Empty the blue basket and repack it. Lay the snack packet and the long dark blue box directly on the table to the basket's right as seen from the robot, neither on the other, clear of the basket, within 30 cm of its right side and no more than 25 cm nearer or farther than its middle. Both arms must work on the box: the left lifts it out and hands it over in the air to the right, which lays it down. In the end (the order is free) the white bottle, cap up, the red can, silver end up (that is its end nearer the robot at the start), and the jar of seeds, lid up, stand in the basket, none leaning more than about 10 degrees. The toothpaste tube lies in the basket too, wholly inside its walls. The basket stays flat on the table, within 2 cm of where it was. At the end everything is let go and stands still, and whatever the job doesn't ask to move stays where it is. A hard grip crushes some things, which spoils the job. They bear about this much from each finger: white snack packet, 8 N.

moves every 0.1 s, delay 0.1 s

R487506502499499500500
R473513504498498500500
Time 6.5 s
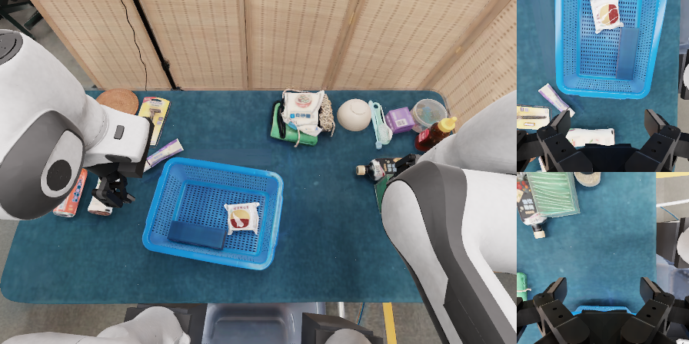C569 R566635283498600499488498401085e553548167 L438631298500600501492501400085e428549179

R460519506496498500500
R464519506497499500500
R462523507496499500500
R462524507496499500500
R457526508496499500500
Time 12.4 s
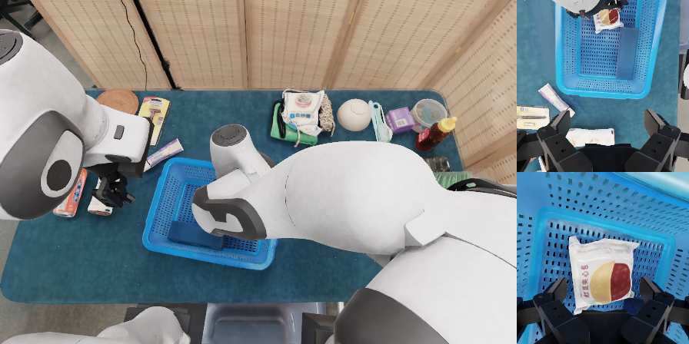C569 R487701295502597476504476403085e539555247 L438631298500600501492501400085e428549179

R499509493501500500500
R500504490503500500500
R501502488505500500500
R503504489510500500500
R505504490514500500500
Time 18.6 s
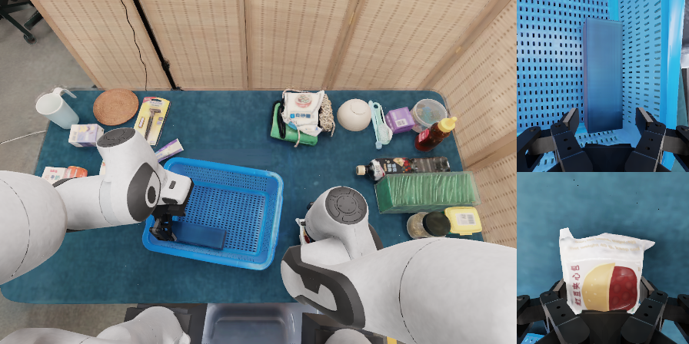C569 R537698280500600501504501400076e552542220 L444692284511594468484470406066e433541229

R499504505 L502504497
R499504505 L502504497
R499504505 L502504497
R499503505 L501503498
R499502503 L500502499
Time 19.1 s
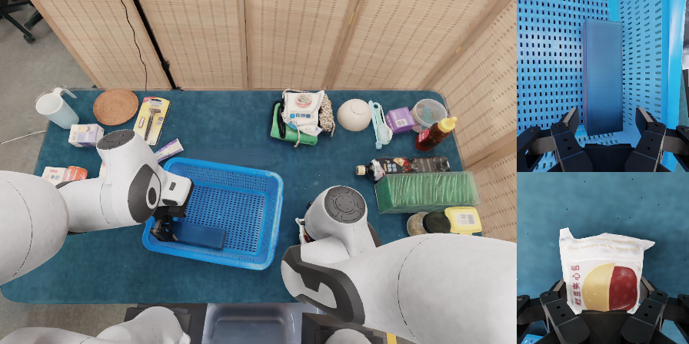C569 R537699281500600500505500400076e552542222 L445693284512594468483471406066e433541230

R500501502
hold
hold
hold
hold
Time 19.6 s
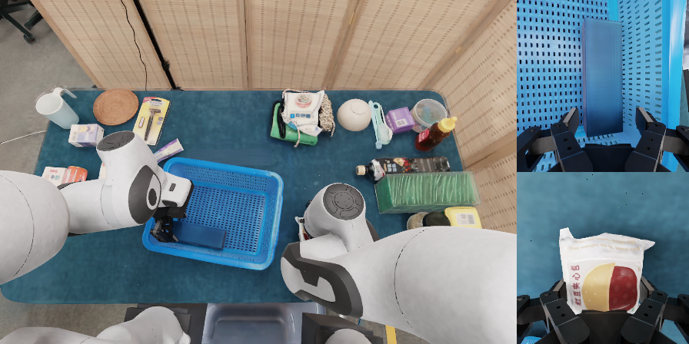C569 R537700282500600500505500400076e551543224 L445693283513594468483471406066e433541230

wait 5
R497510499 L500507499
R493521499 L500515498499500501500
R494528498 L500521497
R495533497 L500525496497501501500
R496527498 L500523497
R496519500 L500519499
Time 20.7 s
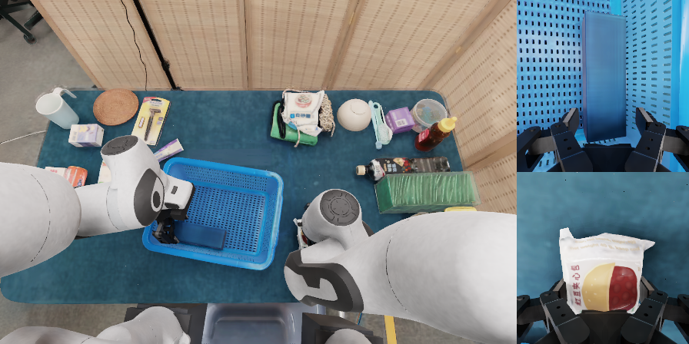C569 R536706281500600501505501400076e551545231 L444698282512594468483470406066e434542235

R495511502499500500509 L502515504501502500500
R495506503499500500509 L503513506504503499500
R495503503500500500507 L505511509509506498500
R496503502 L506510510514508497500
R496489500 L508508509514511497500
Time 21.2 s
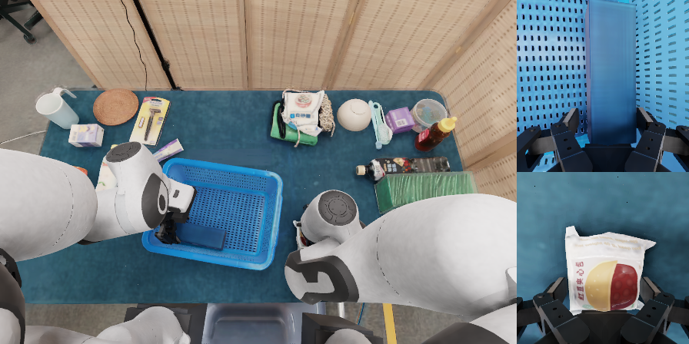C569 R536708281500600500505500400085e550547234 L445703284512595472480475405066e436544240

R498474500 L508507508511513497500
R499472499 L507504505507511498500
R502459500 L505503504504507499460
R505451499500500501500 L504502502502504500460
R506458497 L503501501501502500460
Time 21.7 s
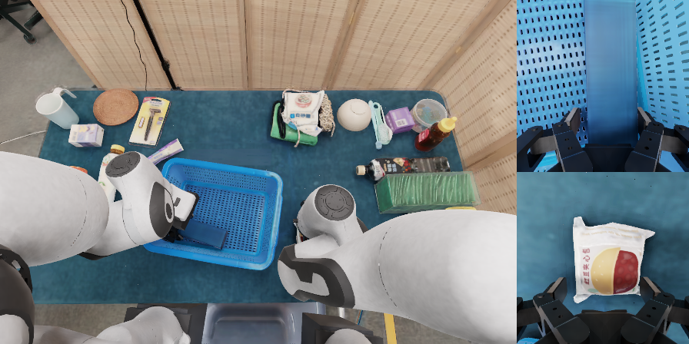C569 R533702283500600500503500400085e551544228 L446704287513598482469487406058e437544241

R505454497500499502500 L503501500500502500460
R503452496500499504500 L503502499500502500460
R502462493499499503500 L503502499500501500460
R499459496499499506500 L503502499500501500460
R497456499499500507500 L503502499
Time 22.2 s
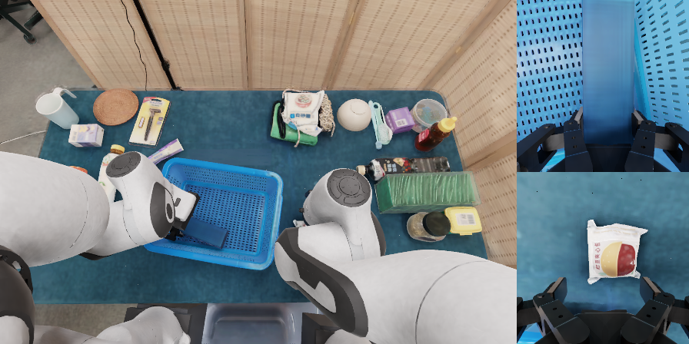C569 R534688285497600501502501400085e553541210 L446704287513598483468488406046e437544241

R496451502499500510500 L504484499500499500490
R494446505500500511500 L506467500500497500490
R491445506500500511500 L508450501500496500490
R489447506500500512500 L510435501500494500490
R484451506500500512500 L511429501500493500490
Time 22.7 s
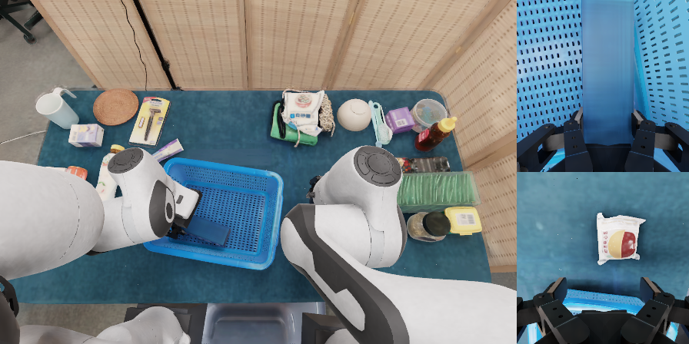C569 R532672289488599501498501400085e556540196 L449699289513598483468488406046e436543235

R481455506499500512500 L512429501501492500490
R476460507499499512500 L518435502501491501490
R473463507499499511500 L523441504501491501490
R470469508499499511500 L529451506500491502490
R470473507499499510500 L533458509500491502490
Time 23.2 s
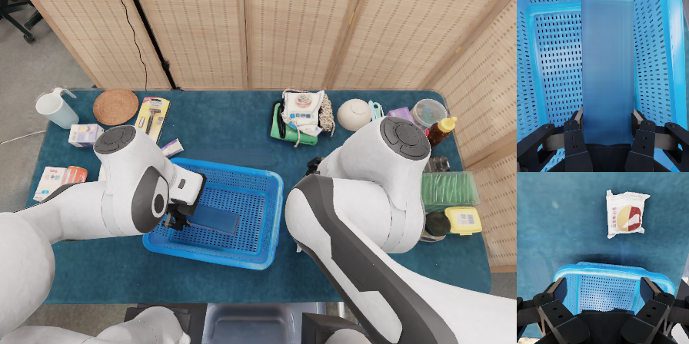C569 R526658295477597503495502400085e559541190 L457679291516598486475491404046e432540213

R474479505498499509500 L531468508499491502490
R475481505498499508500 L534473509499491501490
R475483505498499508500 L537476510498490500490
R476484506498499508500 L537477511498490500490
R480488503498499507500 L529481508497492500490
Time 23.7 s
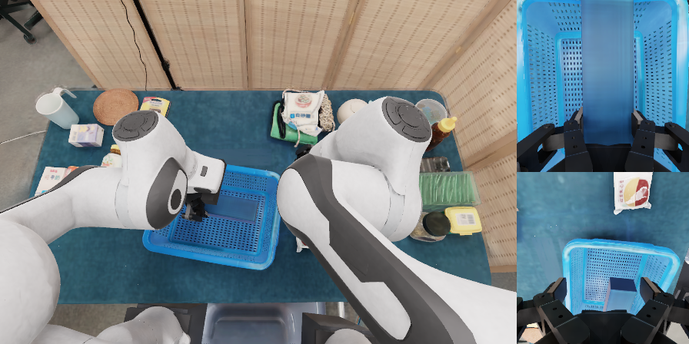C569 R518650298469595504494502400085e560541190 L470671295516598490483493402046e432540209

R487492501498499505500 L525484508497493500490
R492496498498499504500 L521486507497493500490
R494497496497499503500 L520487507497493500490
R495498495497499503500 L518488506497494501490
R495497495498499503500 L516488505497494501490
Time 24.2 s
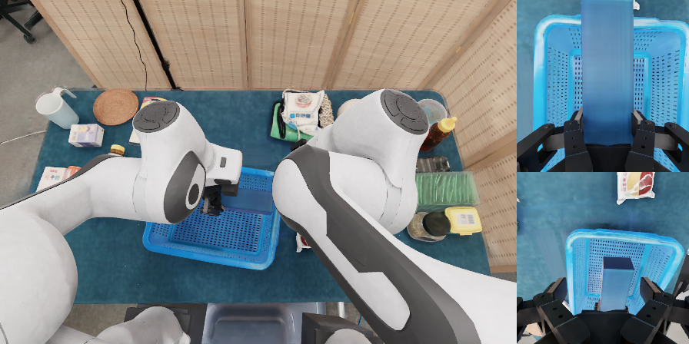C569 R515649300466594504494502400085e560541192 L479667298517598492488494401046e434540210

R496497497 L513489505497495501490
R497498498 L511489504497495500490
R499499498 L510489504497495500490
L510489504497495500490
L509490503497496500490
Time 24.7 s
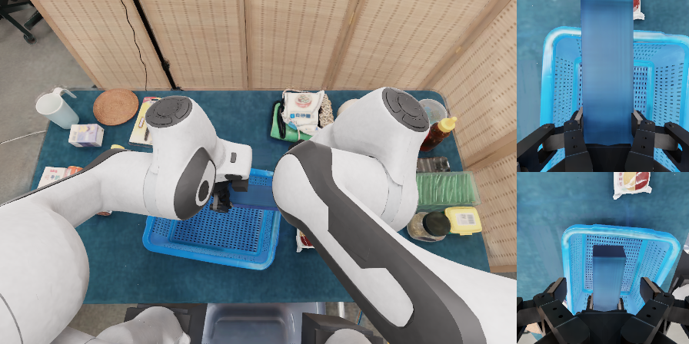C569 R513648299464593502494500400085e560541192 L483666299517598492491494401046e435540212

L507490502497496501490
L504491501497496501490
L502492500497497501490
L501492500497497501490
L500492500497497501490
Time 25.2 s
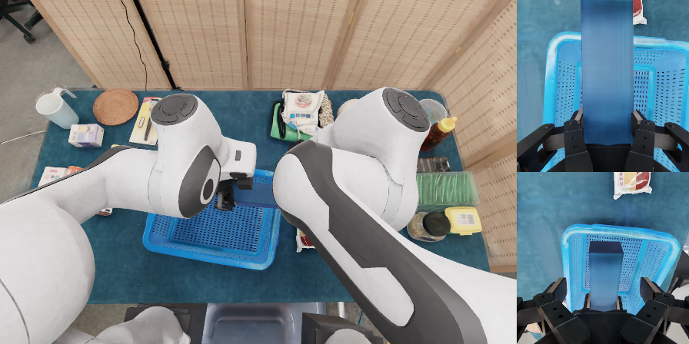C569 R513648299464593502495500400085e560541192 L485666300517598492492493401046e435540213

L500492501498497501490
L499494501
L497497501
L496499500
L495500500
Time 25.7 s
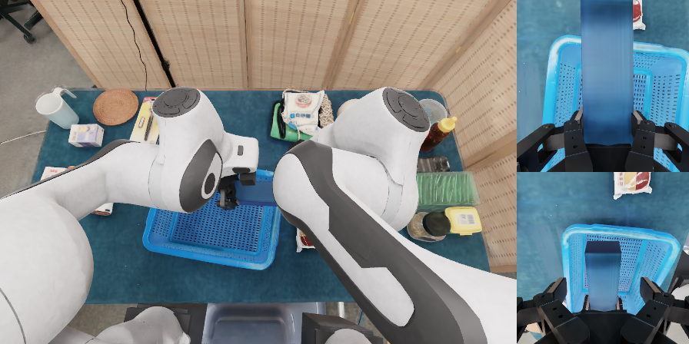C569 R513648299464593502495500400085e560541192 L486664300517598490495491401046e435540213

L495500500
L496500500
L498500500
hold
hold
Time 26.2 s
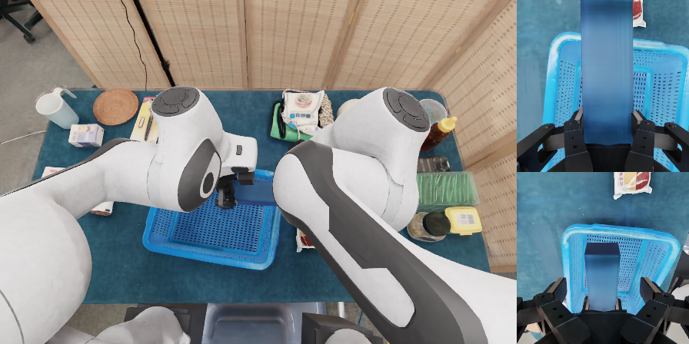C569 R513648299464593502495500400085e559541192 L485664300517598490495491401046e435540213

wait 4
R496514502500499500500
R492529502499499501500
R492529503
R489535505
R487537507500499501500
R485537507
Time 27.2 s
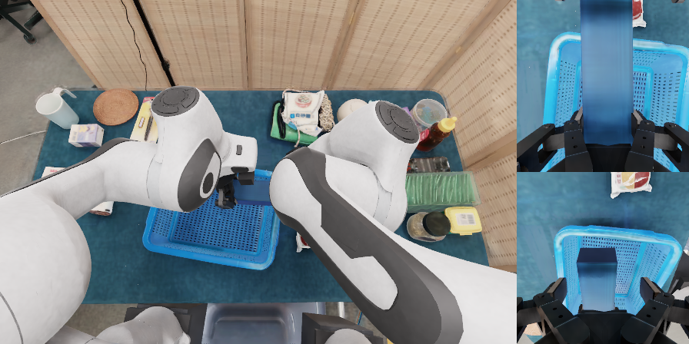C569 R512655298462593501495499400085e559540196 L485664300517598490495491401046e435540213

R485537507
R489528507
R493518507
R495510507501500499460
R496505507501500499460
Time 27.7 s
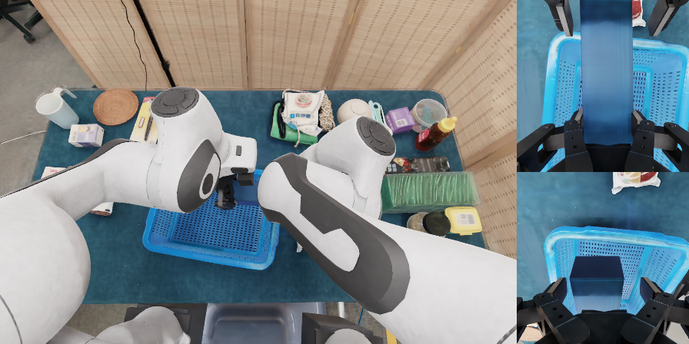C569 R509664298462592500495498400084e556540203 L485664300516598490495491401046e435540213

R496503507501500499460
R495503506501500499460
R495503506501500499460
R495503504500500500460
R496503502499499500460 L502498502
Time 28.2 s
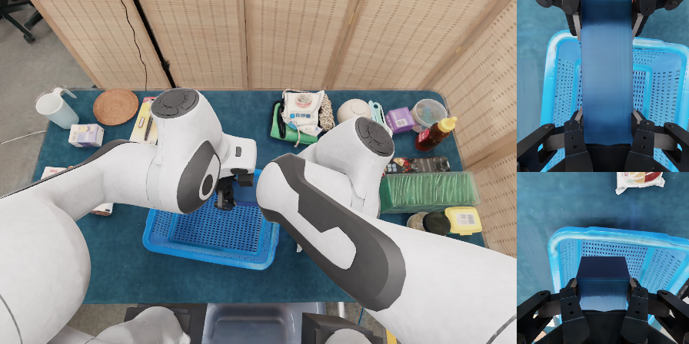C569 R509664299462592502495500400045e556540204 L484664300516598490495491401045e435540213

R496503502499500500460 L503498502
R497503502499500500460 L503498502
R498503501499500500460 L504498501
R498502501 L504498501
R498502500 L504498501
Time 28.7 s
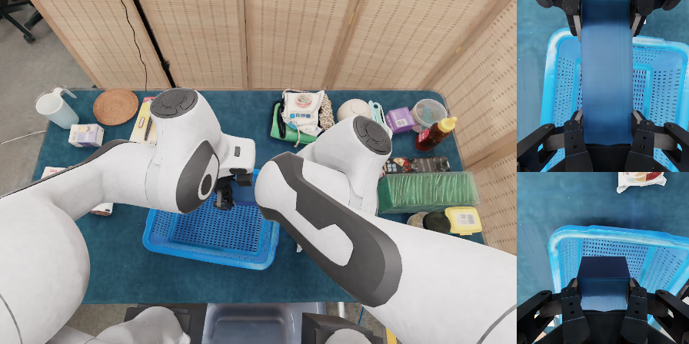C569 R508665299462592501495500400044e556540205 L484664300516598490496491401045e435540213

R498502500 L504498501
R498502500 L504498501
R498502500 L504498501
R498502500 L504498501
R498502500 L504498501
R498502500 L504498501
R498502500 L504498501
R498502500 L504498500
R498502500 L504498500500501499527
R498502500 L504498500500501499527
R498502500 L504498500500501499527
L502499500500500499520
R500498501 L498502500499499499512
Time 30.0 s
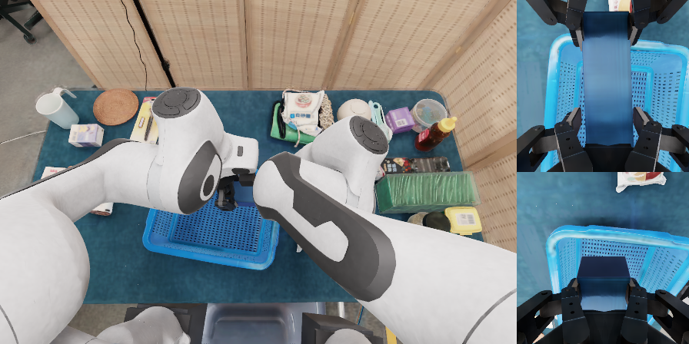C569 R507666299462593500496498400044e555540206 L486663300516598491494492400064e435540212

R502495502 L495505499
R503494501 L495506499
R503495500 L494506499
R503496499 L495506499
R504496499 L496505499
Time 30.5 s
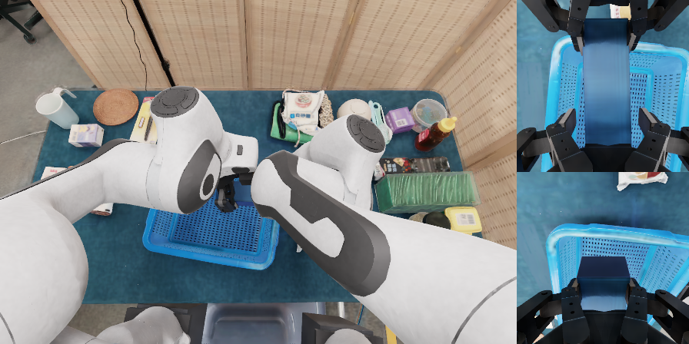C569 R507666300462593500496498400044e555540207 L486663300517598491495492400072e435540212

R504497498 L498503499
R503498498
R502499497
R502501496
R501501495
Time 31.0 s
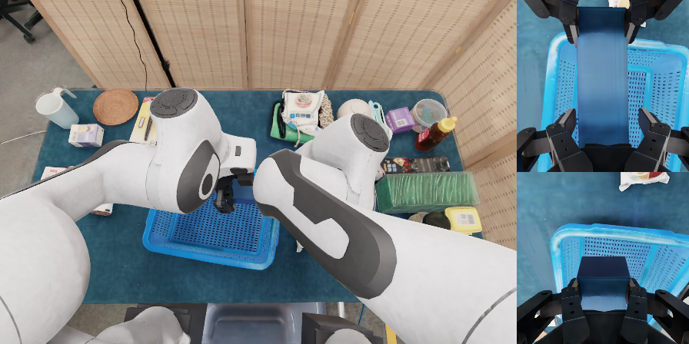C569 R508665300462592501495499400044e555540206 L485664300517598490495491401072e435540212

R501501496 L491488502
R500501498 L481477504
L477471504
L470470513501498501500
L466473521501496503500
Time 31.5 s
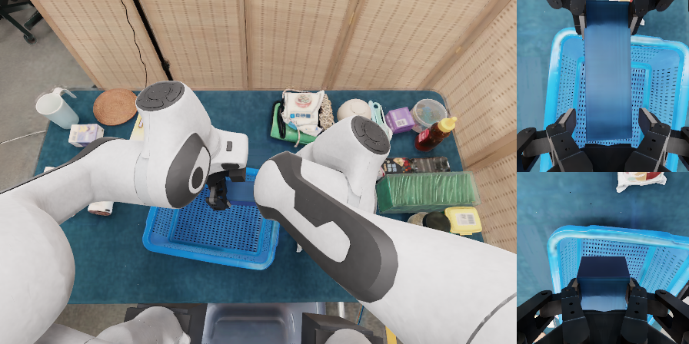C569 R508665299462592501495499400044e555540206 L481660301519598490496491401072e434540211

L468480521501496504500
R509500503 L469489527500495505500
R519501505 L470496532500494505500
R528501508 L469502537499493506500
R525501508 L477504531499494505500
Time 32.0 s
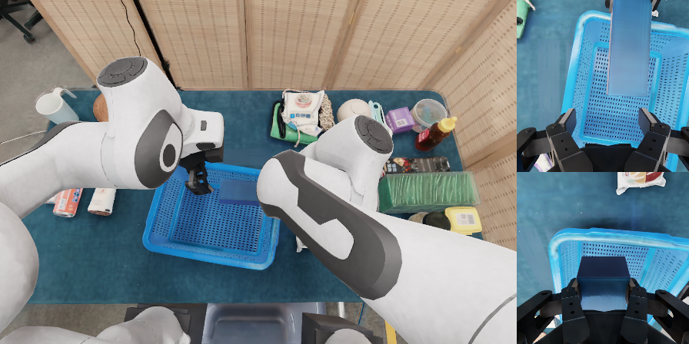C569 R510665300462592501494498400044e556540206 L470655309518598493503493400072e433540210

R526501508501498499490 L477506535499493506500
R526501508 L477507538499492506500
R529502509501498498490 L473507544500490506500
R523501508 L478506537500492506500
R525501509 L476507539500491506500
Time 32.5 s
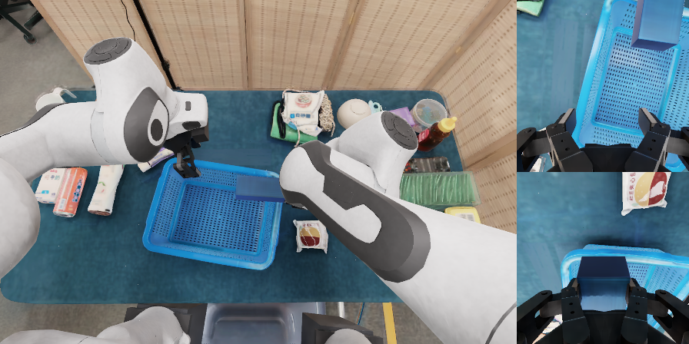C569 R520666302462592502493499400044e557540206 L461657320517598493511491401072e434540219

R526502510 L475508541501490506500
R530502512 L472509546501488507500
R524501511 L478508537501491506500
R526502512 L475510535501489507500
R528504513500497498490 L471513534501488507500
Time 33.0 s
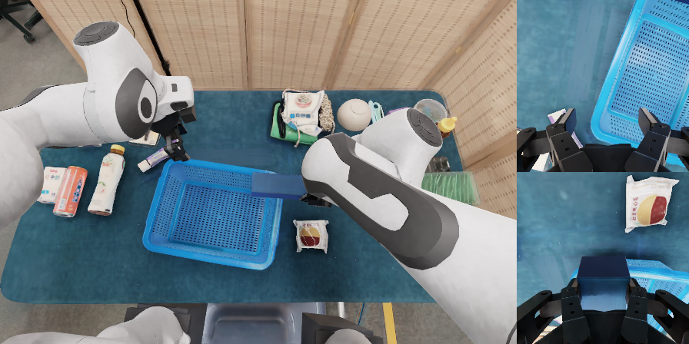C569 R529666304462593502493500400044e558540206 L452659331514599495521492403072e434541229

R530505514500497498490 L467514535501486507500
R532508515499497498490 L462517532501485508500
R531510516 L458520528502483508500
R530512516 L458522524502483508500
R527515515 L458524520502483508500
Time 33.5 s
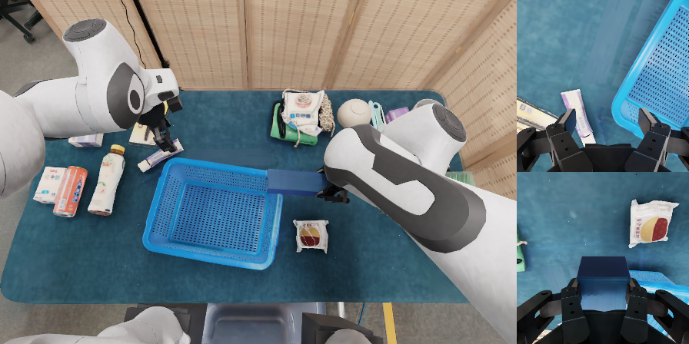C569 R539666307463593503493500400044e559540208 L440665339510599497537493407072e433543238

R525518514 L458525517501483508500
R524520513 L459525515501483508500
R521525513 L463531514501485508500
R520528513 L467536513502487507500
R516528513500499499490 L474535513502490506500
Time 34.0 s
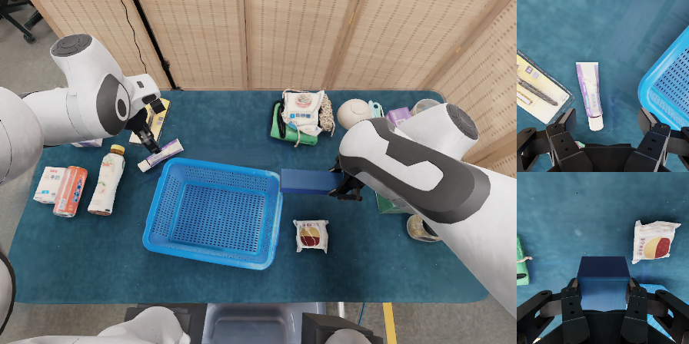C569 R547671308463593502494499400044e559541214 L424674341505600498554496416072e431545245

R513532514 L481540511501493505500
R512536514 L486543510501496504500
R510535513 L490541510501497504500
R510538513 L494529510501498503500
R510538513 L497516510502499503500
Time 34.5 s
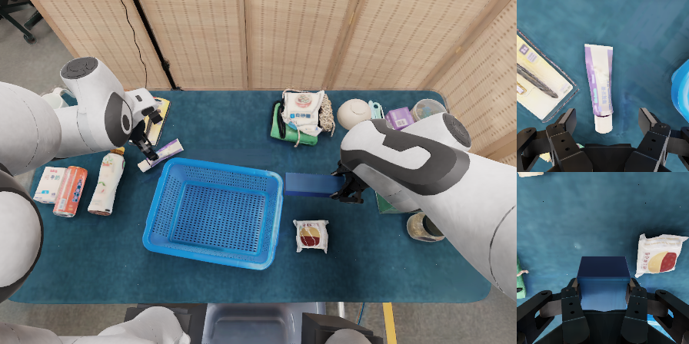C569 R551680309462593501494499400044e558543223 L418689342502600498560497420072e430550254

R510537513 L499505512502499502500
R508529512501499498490 L500499512502499502500
R507526512501499498490 L500498511502499502500
R506523512502499498490 L500499510
R505522511502499498490 L500500508
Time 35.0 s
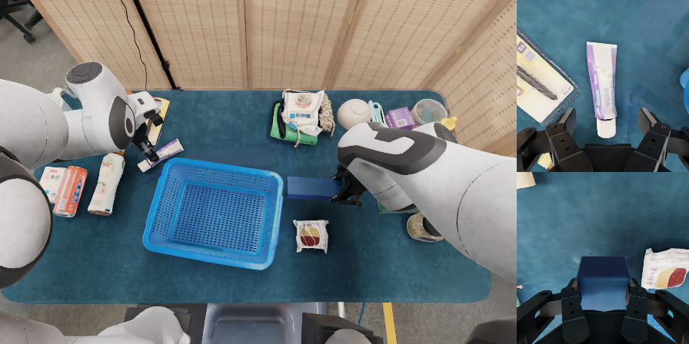C569 R553689310462593501494498400044e557545231 L417691343502600499560498420072e430551257

R505521510502499498490 L501502505
R505520510 L501502503
R505520510 L502502501
R505519510 L502501500
R505518510
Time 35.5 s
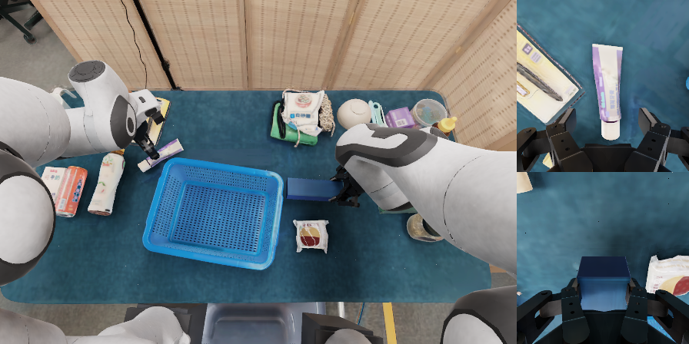C569 R553693310462593501494499400044e557547236 L417691345500600500561500420072e430552258

R505516509
R504513509
R504511509
R503509509
R503509508
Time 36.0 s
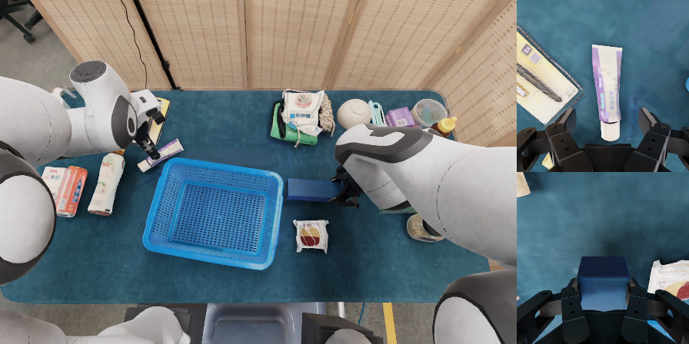C569 R554695311463593501494499400044e556548238 L417692345500600500561500420072e430552258

R503509508
R503509507
R502507505
R501504503
hold
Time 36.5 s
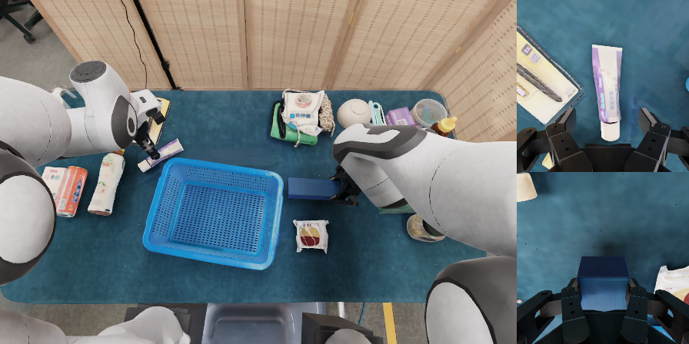C569 R554697312464593502495500400044e556549240 L417692345500600500561500420072e430552258

hold
R500497499
R500497499
R500497499
R499497499
R499497499
R499497498
R499497498
R499498498
R499498498
R499499497
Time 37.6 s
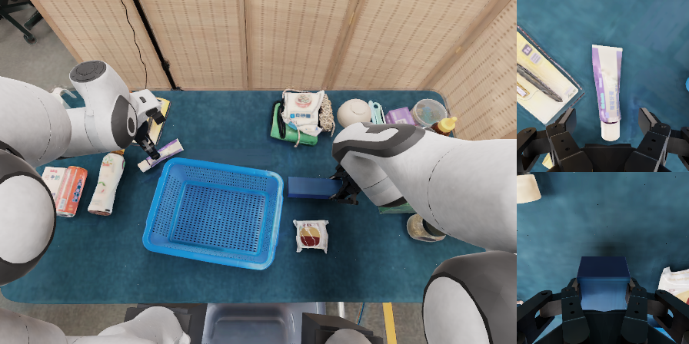C569 R554697313464593502495501400044e556549241 L417691345500600500561500420072e430552258

R499500497
R500500497
R500500497
hold
hold
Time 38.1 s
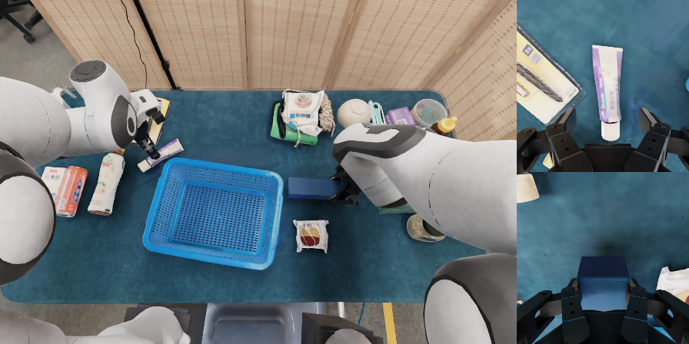C569 R554697313464593502495500400044e556549240 L417691345500600500561500420072e430552258

hold
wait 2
R500511499 L500514498
R499522497 L499527498500501500500
R499529497 L499534499
R501534499 L499538501
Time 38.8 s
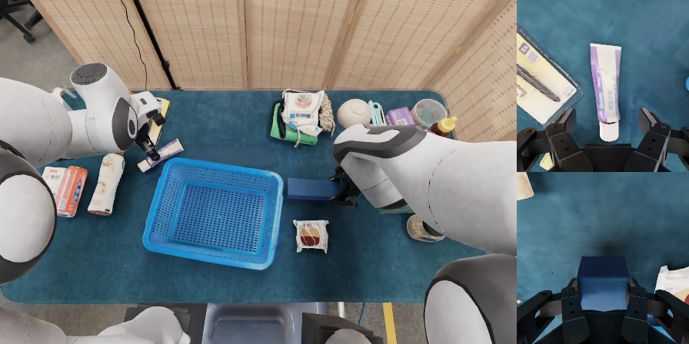C569 R554698312463593503494501400044e556549241 L417693344500600500561500420072e430552259

R503529501 L500536502
R503521504 L501532504
R503513507500499499528 L501528505
R503508510500499499528 L501526506
R502507510501499499528 L501520506
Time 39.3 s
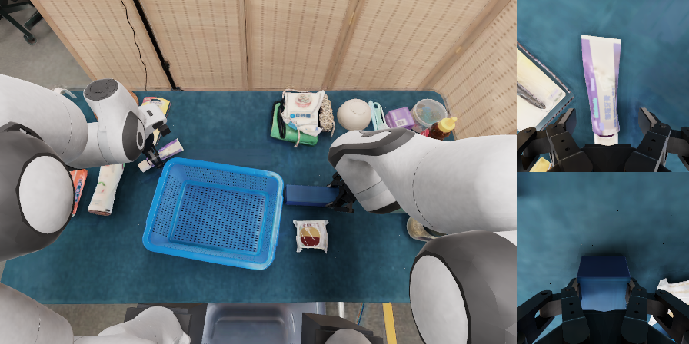C569 R553704309463593502494499400047e556552245 L417703342499600499560500420072e430556265

R502507509500500499521 L500514507
R506494506500500499513 L500510508501501498460
R510479503 L500507508501501498460
R509478501 L500507509501501498460
R511466498 L501507508501501498460
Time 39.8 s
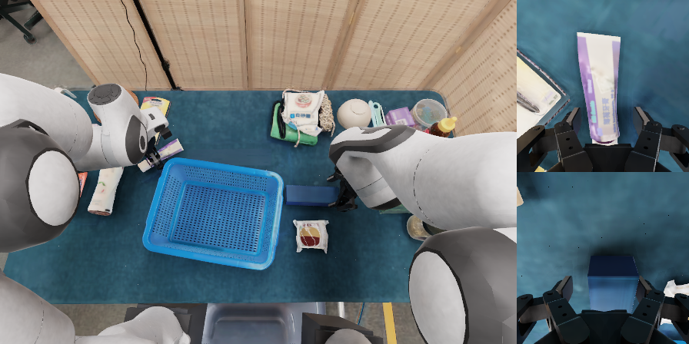C569 R556702313465594503495501400072e556551244 L417706342499600499560500420051e430558267

R510457494499500501500 L500507508501500498460
R513453490498498500513 L500506506500500499460
R516452486499497500513 L501505504500500499466
R518459481499494499510 L500490505500500500469
R519468476499493498500 L500475506500500500469
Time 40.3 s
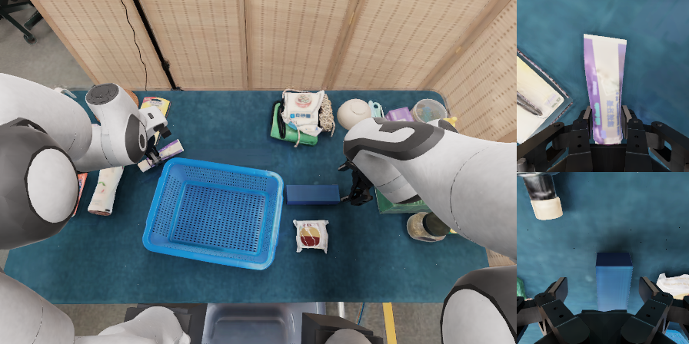C569 R562690315466594503500503400085e559547236 L417706343500600500560500420031e429558266

R515478476499493498500 L500470507500500500469
R517484475499492498500 L501457503
R519487474499489497500 L503447497498501500490
R517489476499489498500 L502451493
R520488475500488497500 L507449485497504501490
